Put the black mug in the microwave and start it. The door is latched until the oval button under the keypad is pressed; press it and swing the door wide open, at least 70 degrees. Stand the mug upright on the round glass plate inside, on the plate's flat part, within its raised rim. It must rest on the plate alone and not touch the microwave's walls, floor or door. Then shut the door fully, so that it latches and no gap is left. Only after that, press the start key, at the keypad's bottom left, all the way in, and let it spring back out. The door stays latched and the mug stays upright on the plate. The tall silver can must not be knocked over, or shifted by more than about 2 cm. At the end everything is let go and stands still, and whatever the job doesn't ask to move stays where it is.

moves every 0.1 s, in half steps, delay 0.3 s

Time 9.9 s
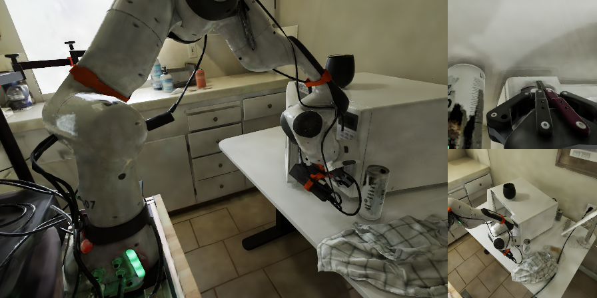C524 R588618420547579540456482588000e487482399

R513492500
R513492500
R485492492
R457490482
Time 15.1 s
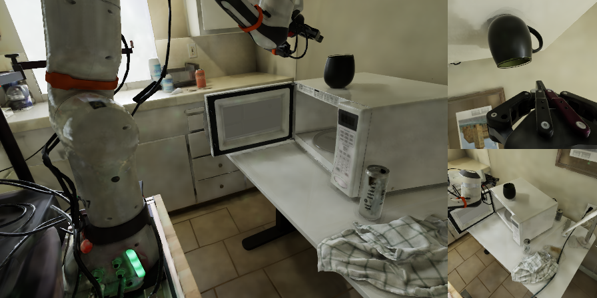C524 R589507487584540538468479592000e467456378

R500528491493508499500
R498528492493508499500
R496524493494506501500
R496518493
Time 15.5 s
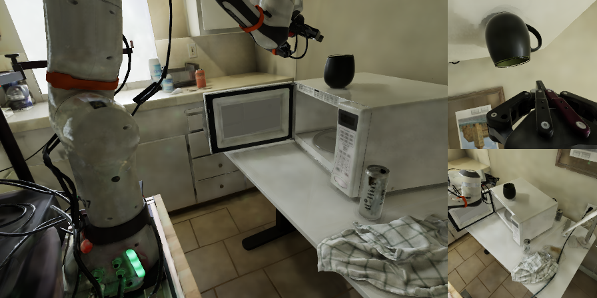C524 R589507488584539537469479593000e468457379

R497512490
R497506490
R497502490
R496500493
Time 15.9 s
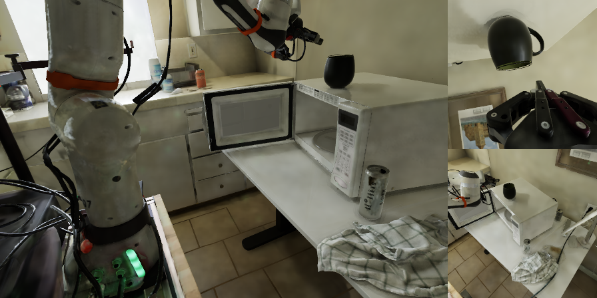C524 R589509488585539534471481594000e468457380

R495498496
R494496496
R495496498
R495496498
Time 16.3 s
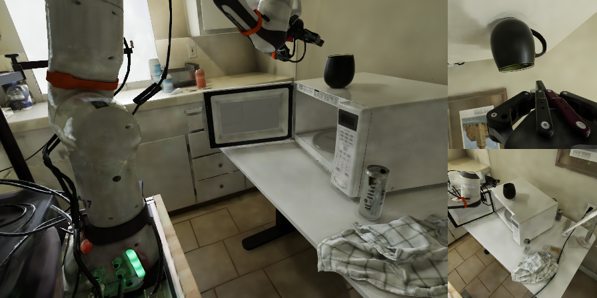C524 R590510487586540533472482594000e468457380

R496498497
hold
hold
hold
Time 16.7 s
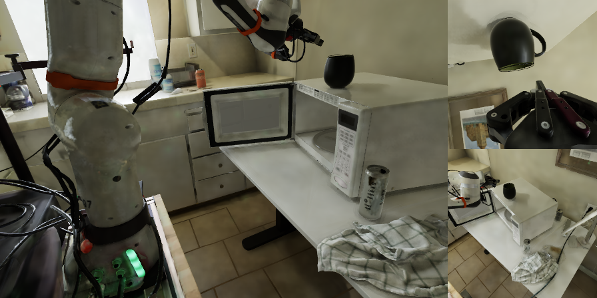C524 R589510487585540533472481594000e467457380

hold
hold
R528510510500506500526
R553522520500512500526
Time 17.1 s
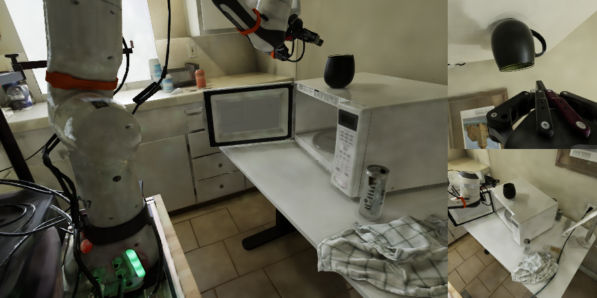C524 R589510487585540533472481594000e467457380

R575532531499518498523
R576532539499516498513
R573538546501510497500
R567538542501506497500
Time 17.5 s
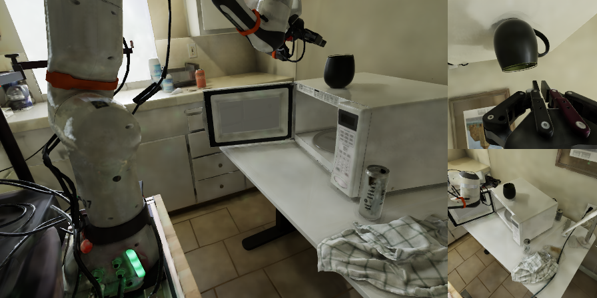C524 R591511486586541530476482595017e468457381

R561534536
R555528533503504496500
R549522529
R542518526
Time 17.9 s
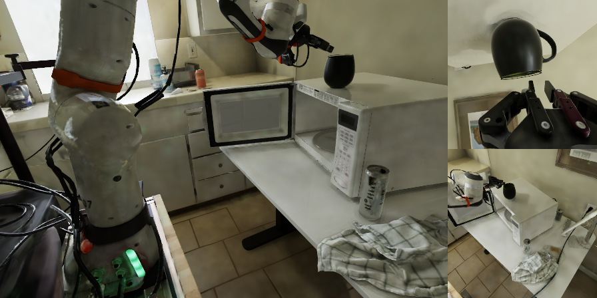C524 R598516488588541525481483597026e473462386

R539516523
R536516522504504498500
R536516522
R533516521
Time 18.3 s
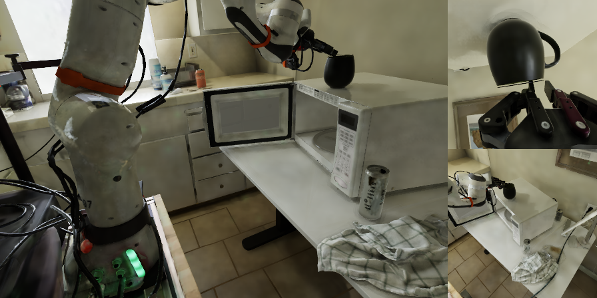C524 R603520490588541524482483597026e477466389

R531514520
R527510518
R523508515
R521508514
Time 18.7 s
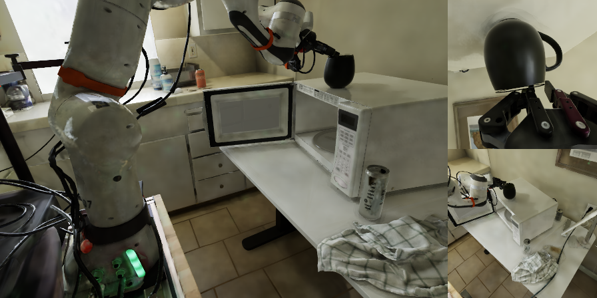C524 R605522491588541523483483597026e478468391

R520508512
R519508511
R514508509
R509508504
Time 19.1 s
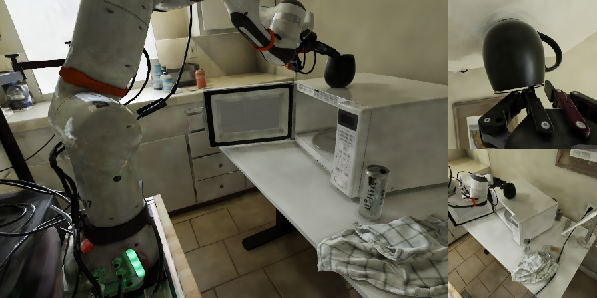C524 R606522492589540523483483597026e479469391

R504508503
R500508500
R497508499
R496508497
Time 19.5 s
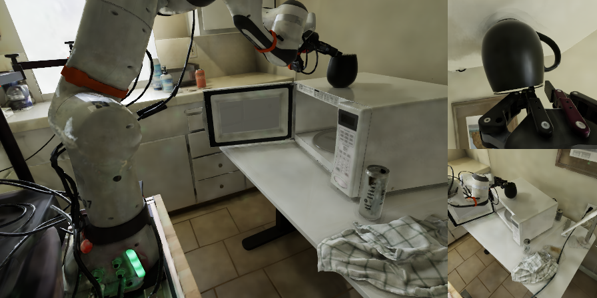C524 R608522493589539523483482597026e481471393

R495508498
R501510502
R506510504
R513510507
R516512510
R516512510
R511512508
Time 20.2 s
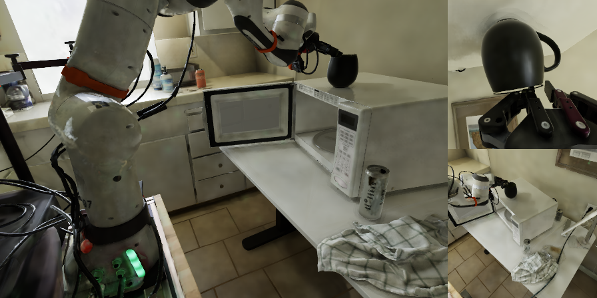C524 R609522493589539523483482597026e481471393

R508512507
R503512505
R502512504
R500512504
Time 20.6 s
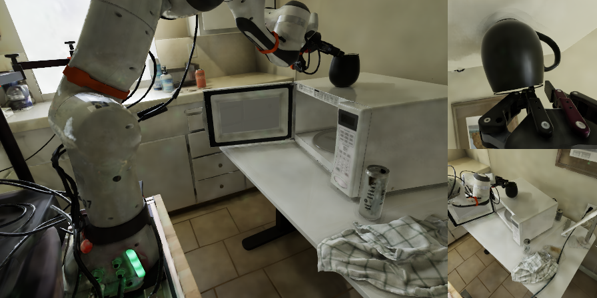C524 R611521494589539523484481597026e482473394

R500512504
R500512504
R499512503
R499494503
R498478501
R505474504
R511470508
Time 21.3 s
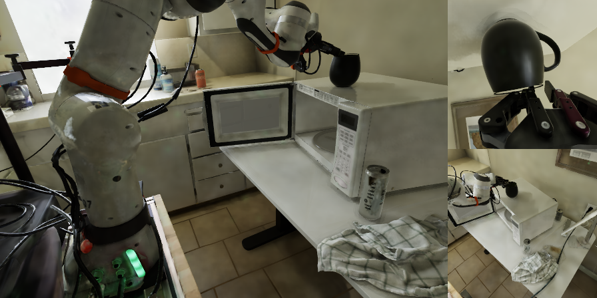C524 R611521494589539523484481597026e483473394

R519470511
R522476513
R517488511
R512494510
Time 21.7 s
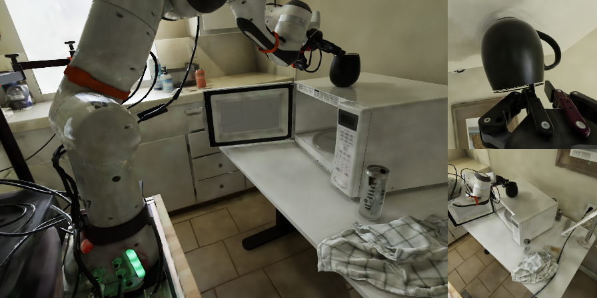C524 R612521494589541522484481597026e483473394

R505498509
R500496509
R499498507
R496502506
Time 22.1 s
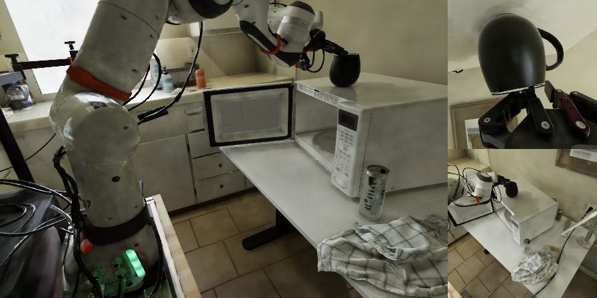C524 R614521495588541522484481597026e485476394

R496502506
R496502505
R496502505
R496502505
R496502505
R496502506
R496502505
R496502505
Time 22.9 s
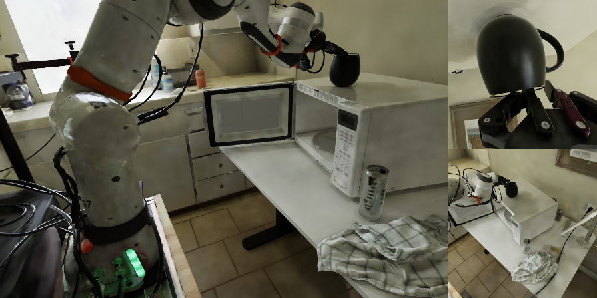C524 R615522495588541522484481597026e485476395

R496502505
R497502504
hold
hold
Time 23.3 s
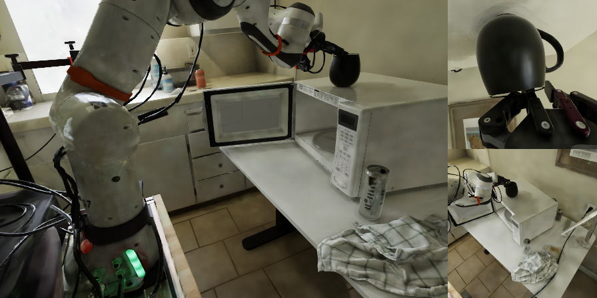C524 R615522495589540522484482597026e485476395

hold
hold
R498500501502500499474
R498500501502500499474
R498500501500500500477
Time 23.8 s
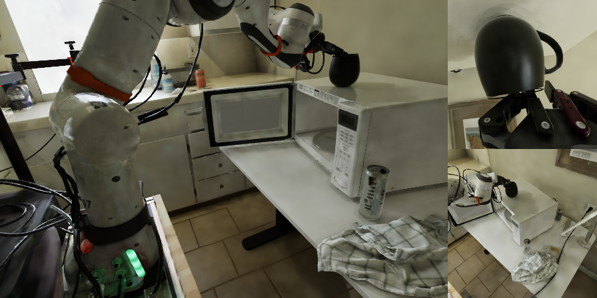C524 R614523496589540523484482597026e485477395

R498500501500500500487
R499500498500500500488
R499500498500500500488
R499500498500500500488
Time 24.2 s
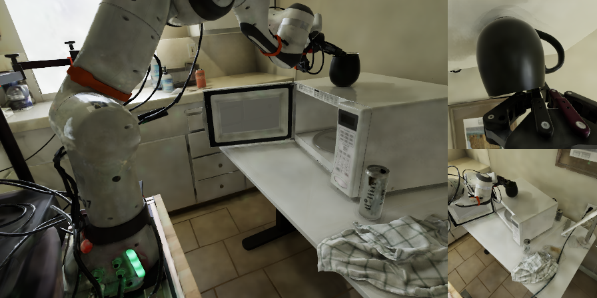C524 R614522496589540523484482597011e485477395

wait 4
R487464496
R475428495
R477428494
R478432493498500501490
R483442489497500499491
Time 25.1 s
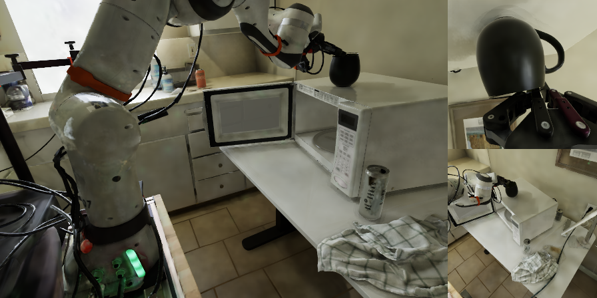C524 R614522496589539523484481597011e485477395

R487450488496500500491
R489452488
R490450489
R490454489
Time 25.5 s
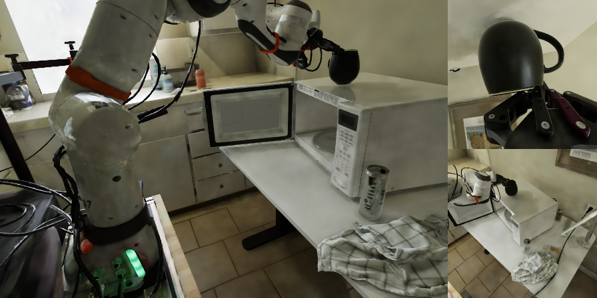C524 R613520497589540523484480597009e484475395

R494466488
R496486488
R501502493
R504510498
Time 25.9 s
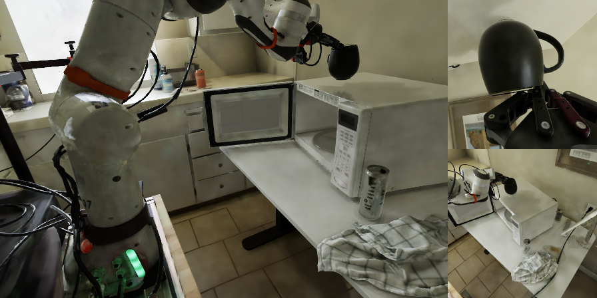C524 R611514497589539524483480597009e483473394

R504510503
R505504504
R505500506
R505498506
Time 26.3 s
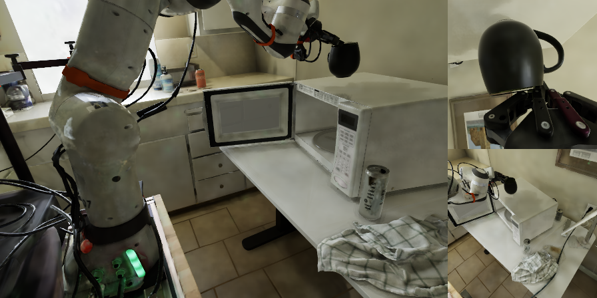C524 R611513495589540522484482597009e482472393

R505498506
R505498506
R505498506
R505498506
R505498506
R505500504
R504500503
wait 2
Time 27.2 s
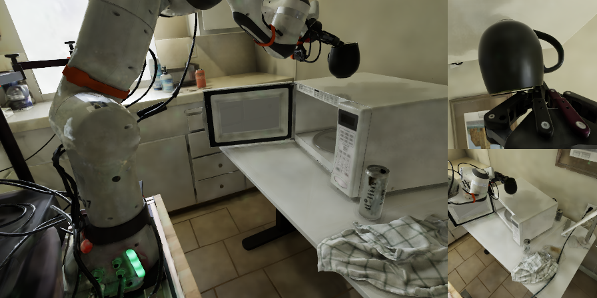C524 R611513495589540522484482597009e482472393

hold
hold
hold
R470500493
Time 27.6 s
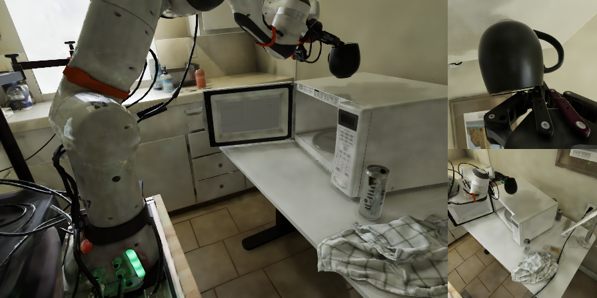C524 R611514496589540523484482597009e482472393

R442500487
R411500480
R415498474
R404494462
R398492451
R391494446
R408496448
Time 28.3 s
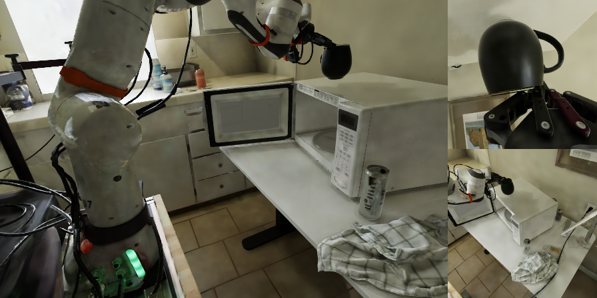C524 R604514498588540524482481597009e478469392

R405502445
R402508445
R392514443
R409510450
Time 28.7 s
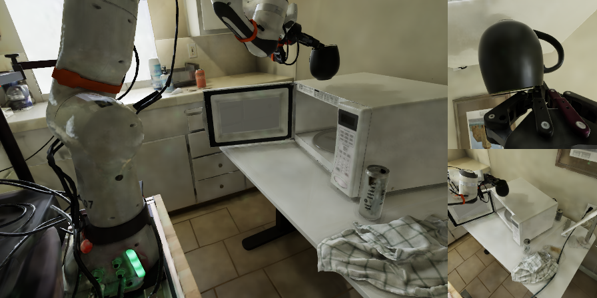C524 R592514496588541524483481597009e471462388

R409520450
R412530451501504497491
R407544451
R424534456
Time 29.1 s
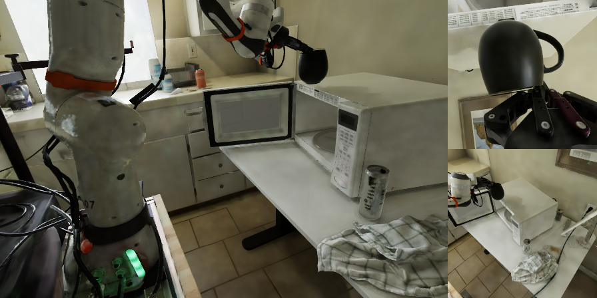C524 R581516493588541523483482597009e465457384

R433544460503504496491
R443554459503504496491
R446568460502506495491
R456554466502504495491
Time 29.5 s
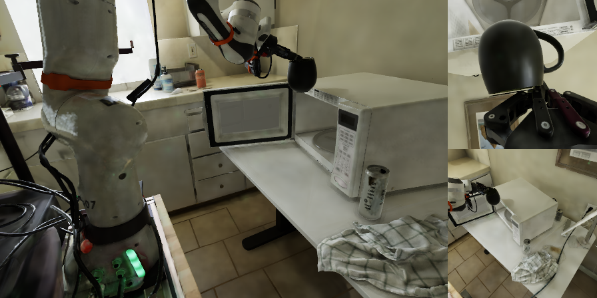C524 R571522490588542522484482597009e461455382

R466560473503504496491
R476566479503504496491
R484580481503506496491
R487568484502504495491
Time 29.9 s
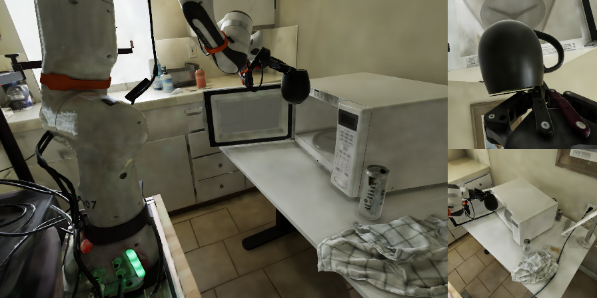C524 R565532487589542519487482598009e459455382

R490572489
R494576492502502495491
R498584492503504496491
R498566492
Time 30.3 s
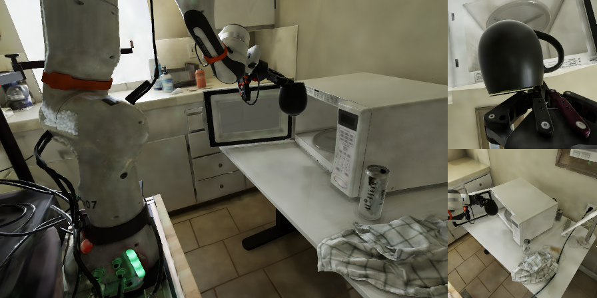C524 R563544485589542516490482598009e461456385

R508568498
R518566504504498494491
R529574508504498494491
R526560507504498495491
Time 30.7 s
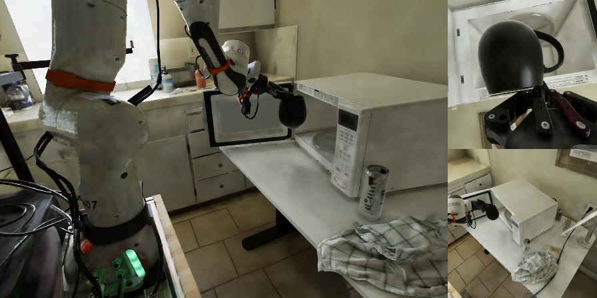C524 R563555484589542514493483598009e464459389

R544556511503496496491
R562548515503492496491
R575548520503488496491
R563540517504488498491
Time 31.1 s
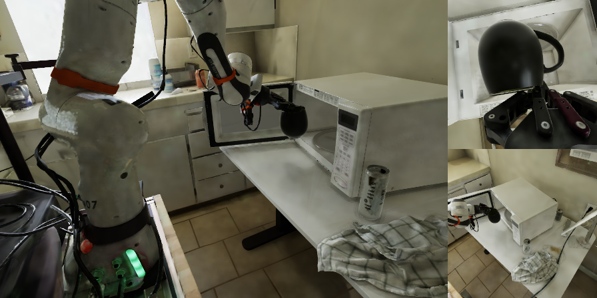C524 R565567485590542514493483598009e468465395

R567536522504486500491
R572530526504482500491
R584526531504480503491
R568520523504482503491
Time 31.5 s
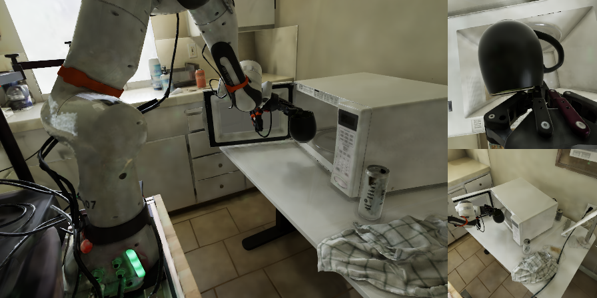C524 R575573486590540516490483598009e474471399

R572522526504484503491
R574524530501482502491e556554500
R581526535501480502491e563564499
R561524527501484502491
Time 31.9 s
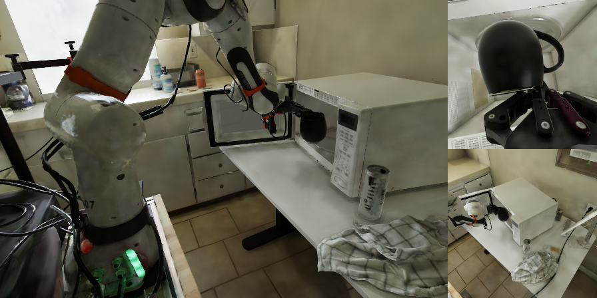C524 R586576489589539521485482597009e480477401

R566528527499486503491
R563530531499488503491
R557528536499488503491
R554528535499490503491
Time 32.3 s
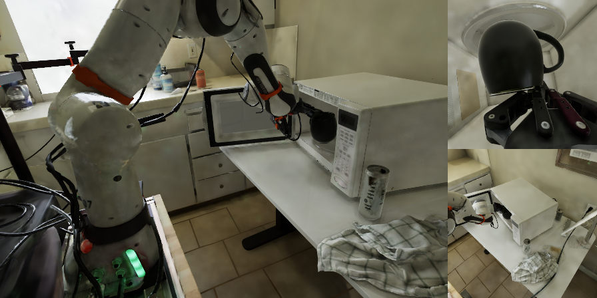C524 R597578492589539526480482596009e487484401

R547528530499490503491
R541528526500492504491
R532524522500492504491
R526522520500494504491
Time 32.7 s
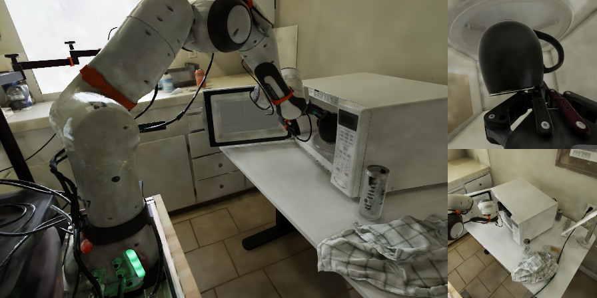C524 R606580495588538527478482596009e492492402

R518518518500494504491
R513516516498494505491
R507520514499494507491
R504524512499494507491
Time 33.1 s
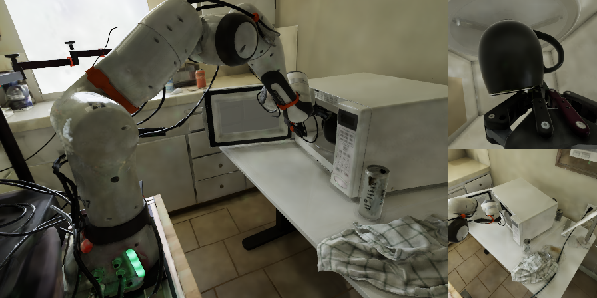C524 R612583497588538528477482596009e496499403

R503526510498494505491
R499524507498494505491
R496520506500494504491
R494514505501494506491
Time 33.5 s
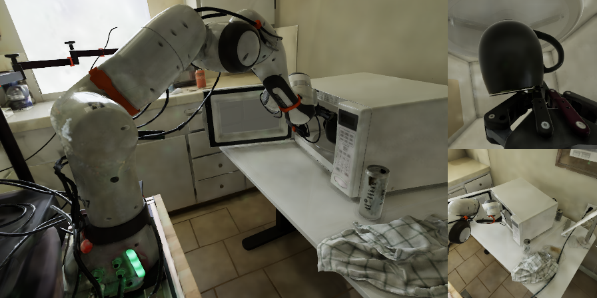C524 R614584498588538528477482596009e497503404

R493512504501494506491
R490512503499494507491
R490512503498496505491
R490512503498496505491
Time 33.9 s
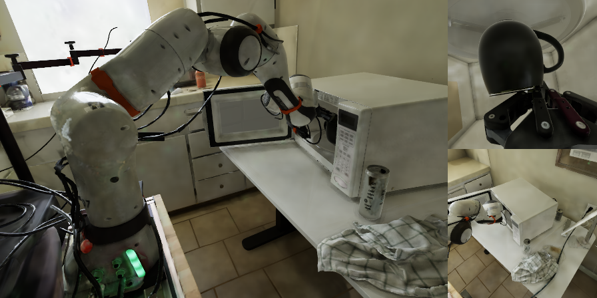C524 R615585499588538528477482596009e498505404

R492512502
R493512499
R495510498
R495510498
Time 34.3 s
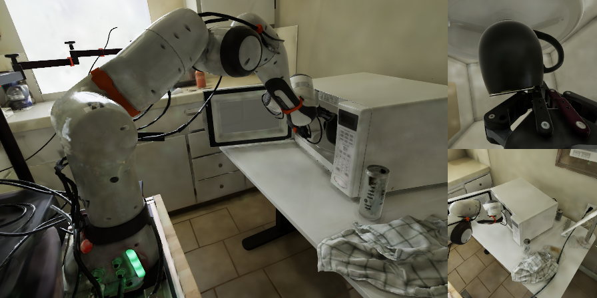C524 R614585499587539530475482595009e498505404

R495510498
R495510498
R495510498
R495510498
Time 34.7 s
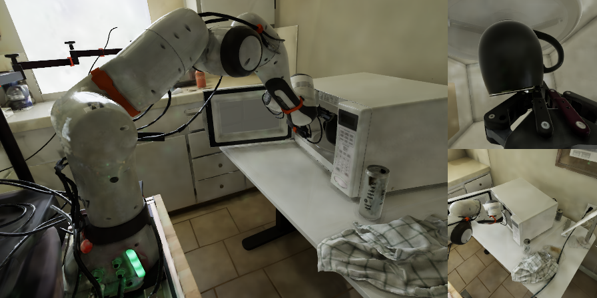C524 R614585499587540530475482595009e498505404

R495510498
R495510498
R496510497
R496510497
R496510497
R490500494501500502518
R482492491500500500518
R458484483501502502517
R437472474500506500508
R417462466500512500500
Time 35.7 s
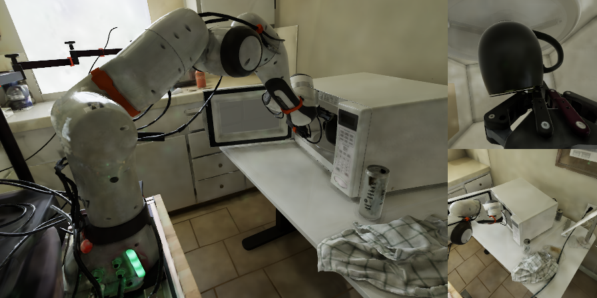C524 R614586500586540531475482595013e498504404

R407450460498516496500
R403440455499520494500
R426440457499518494500
R426436457499518494500
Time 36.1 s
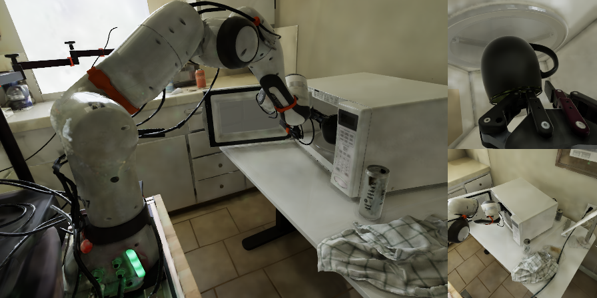C524 R605588500585544530476481595026e495499404

R427432454497518495500
R421428455497518495500
R437432460496514493500
R423414472491508496500
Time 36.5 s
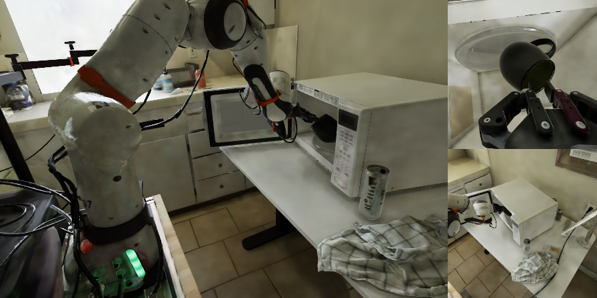C524 R592585498585546525482481597026e489489404

R410400483487504500500
R401378504482494505500
R397360519479486506500
R403352530475480508500
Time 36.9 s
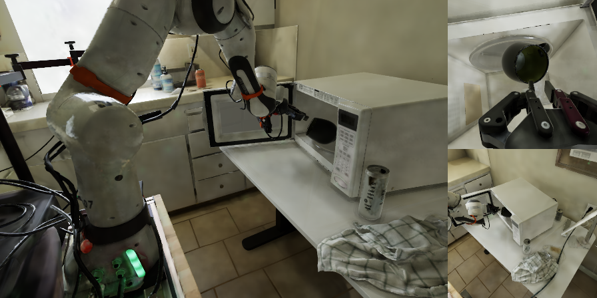C524 R580581497584549521486482597026e482480402

R409356533473474509500
R412366543472470512500
R413378549472468512500
R424400548476470510500
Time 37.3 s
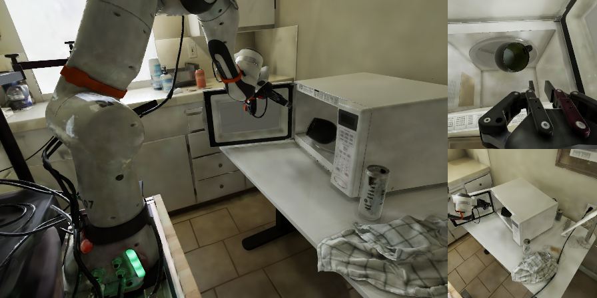C524 R564566504579558522480490597026e475470398

R437416548480474508500
R452430547482478505500
R477446530486486503500
R479454533487488500500
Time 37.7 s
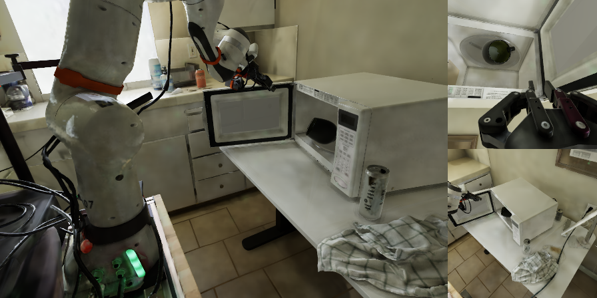C524 R550553513570567526465499594026e469465394

R477458539485488501500
R468460552483486502500
R479466542487490500500
R478474549487490500500
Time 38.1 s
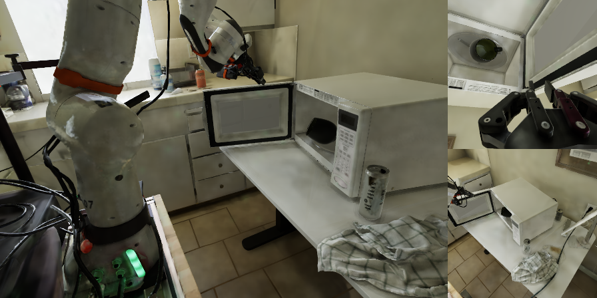C524 R539546521561572531452502588026e468464394

R476480555487490500500
R470482565486488503500
R480482553487492502500
R478484558487492500500
